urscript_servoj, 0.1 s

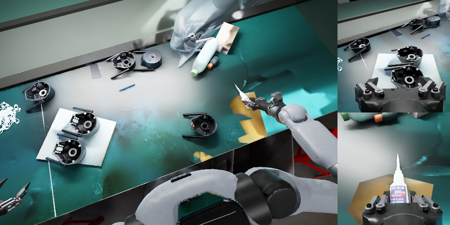R joints -124 26 68 99 60 -24 -20, 364 -543 11, 64 8 -76, 13 -99 0, 37. L joints 126 -40 -111 -94 -38 24 74, 300 577 258, 71 -37 -60, -48 -88 -2, 90. Camera 133 27 978, 31 -11 -95, -34 -94 0
servoj([-2.1711, 0.4608, 1.1954, 1.7312, 1.0406, -0.4124, -0.3424]) # right
rq_move(151) # right
servoj([2.1908, -0.6909, -1.9407, -1.6418, -0.6562, 0.4137, 1.2848]) # left
rq_move(0) # left

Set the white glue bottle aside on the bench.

servoj([-2.1931, 0.4705, 1.2803, 1.7587, 1.0413, -0.4835, -0.3695]) # right
rq_move(255) # right
